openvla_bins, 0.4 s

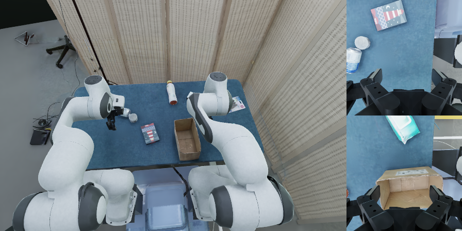R 177 15 1036, -2 53 85, 5 85 -53, 85. L -317 35 1022, 1 55 84, 7 83 -55, 85. Camera 1198, 1 -53 -85

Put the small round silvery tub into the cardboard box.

155 113 140 128 137 142 255 131 119 165 128 137 143 255
